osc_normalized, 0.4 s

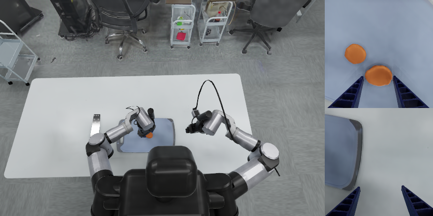R 359 -183 125, 20 27 -94, 21 -95 -23, 70. L 370 98 26, 0 -1 -100, 59 -81 1, 51. Camera 13 -3 1275, 40 0 -92, -2 -100 -1

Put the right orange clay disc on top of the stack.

[0.000, 0.000, 0.000, 0.000, 0.000, 0.000, -0.36, 0.024, 0.116, 0.097, 0.001, 0.001, 0.006, -0.26]
